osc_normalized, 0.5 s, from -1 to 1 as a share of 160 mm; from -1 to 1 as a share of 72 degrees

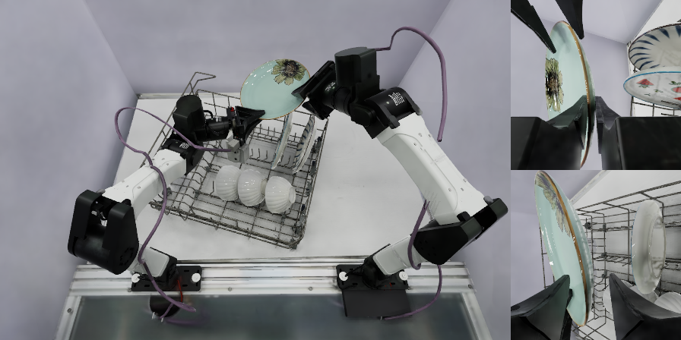R 390 -83 366, 81 29 -51, -22 -66 -72, 44. L 362 25 324, 17 -99 -1, -33 -4 -94, 6. Camera -111 43 856, 50 0 -87, -1 -100 0

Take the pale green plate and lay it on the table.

[-0.001, 0.004, -0.012, 0.000, 0.003, 0.001, 0.53, 0.000, 0.000, 0.000, 0.000, 0.000, 0.000, 1.00]
